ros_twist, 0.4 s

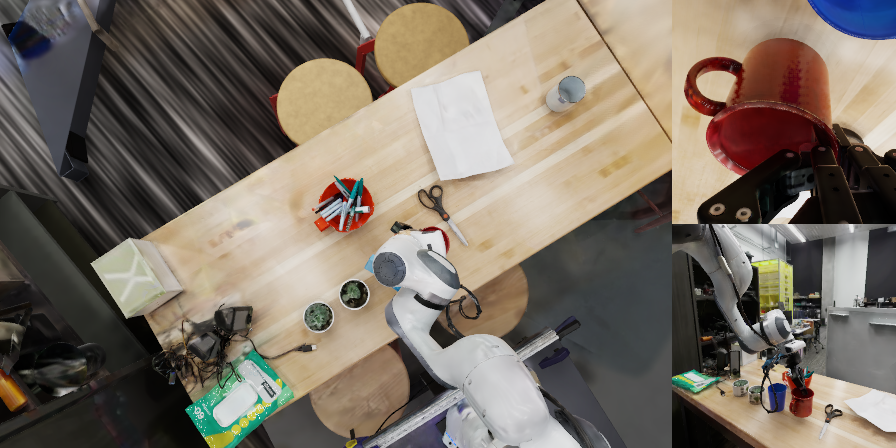R 500 -150 99, 3 -42 -91, 93 34 -12, 9. Camera 544 82 1439, 7 -5 -100, -55 -83 0

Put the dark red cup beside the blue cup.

twist: {linear: {x: -0.001, y: 0.000, z: -0.041}, angular: {x: 0.00, y: 0.00, z: -0.01}}
gripper: {position: 0.000}
